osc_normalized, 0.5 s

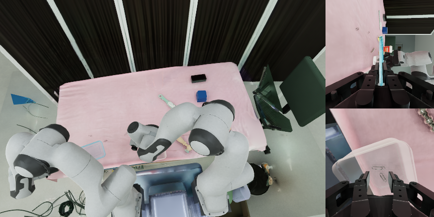R 230 61 41, -16 -26 -95, 95 -32 -8, 34. L 235 513 113, 30 -94 -16, 5 -15 99, 6. Camera -114 18 1243, 48 -3 -88, -11 -99 -2

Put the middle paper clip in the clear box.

[0.128, 0.139, 0.423, 0.034, -0.002, 0.088, 0.05, 0.000, 0.000, 0.000, 0.000, 0.000, 0.000, 1.00]
